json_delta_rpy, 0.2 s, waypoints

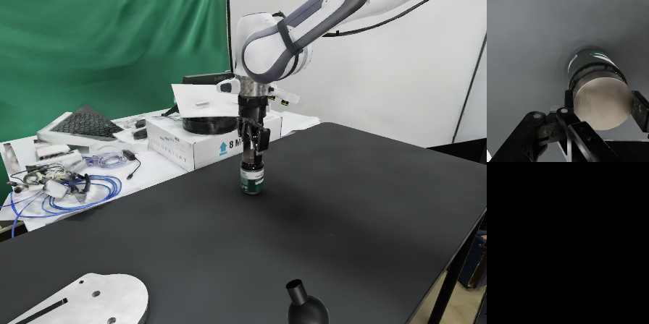R 715 59 111, -1 0 -100, -94 33 1, 54. Camera 198 621 463, 63 -64 -44, -72 -70 0

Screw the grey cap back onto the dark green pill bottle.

{"arm": {"position": {"x": -0.3, "y": 1.2, "z": -4.2}, "rotation": {"roll": -0.2, "pitch": 0.1, "yaw": -26.9}, "grip": 0.17}}
